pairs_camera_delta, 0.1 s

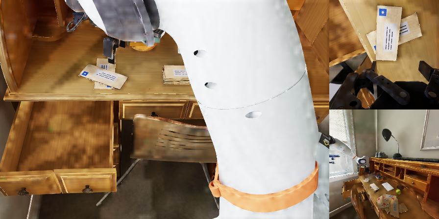R -155 -180 922, -13 63 76, 28 -72 64, 87. Camera 713, 11 -64 -76

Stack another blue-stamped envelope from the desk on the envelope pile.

position x=-15 y=+1 z=-3 rotation rx=-0.2 ry=+0.7 rz=+0.3 grip=+1
